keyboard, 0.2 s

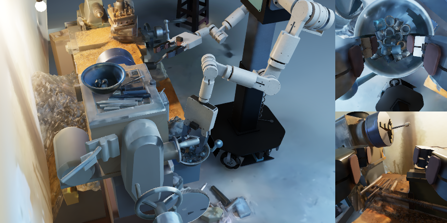R -35 1372 2047, -73 -3 -68, -67 21 71, 101. L 125 1509 1392, -15 98 -11, -74 -3 67, 75. Base. Head 0 35. Camera 2258, 0 67 74, 100 0 0

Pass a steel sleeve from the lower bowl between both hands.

L> z2
